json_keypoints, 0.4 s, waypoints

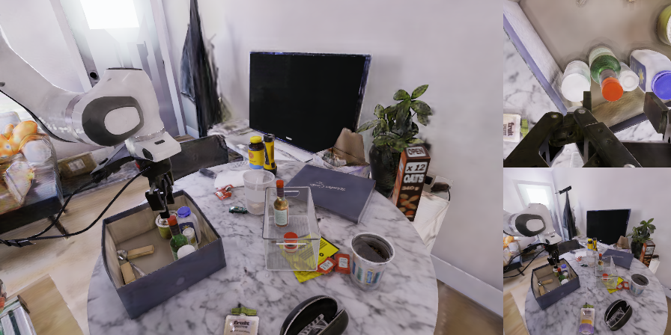R 415 88 212, 0 -1 -100, 72 69 0, 55. Camera 179 -436 601, 65 59 -48, 64 -76 -7
{"arm": {"points": [414.7, 88.8, 331.9, 387.9, 61.9, 212.0, 442.1, 114.1, 211.8]}}

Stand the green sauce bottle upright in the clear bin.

{"arm": {"points": [418.7, 87.5, 282.1, 391.7, 60.7, 162.3, 445.4, 112.6, 161.9]}}
